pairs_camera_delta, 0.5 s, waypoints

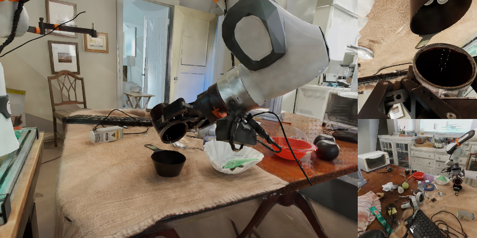R -21 22 521, -72 42 56, -67 -19 -72, 74. Camera 243, 6 -97 -22

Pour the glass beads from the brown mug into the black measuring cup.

position x=-30 y=-32 z=+40 rotation rx=-29.4 ry=+0.9 rz=-24.4 grip=-40
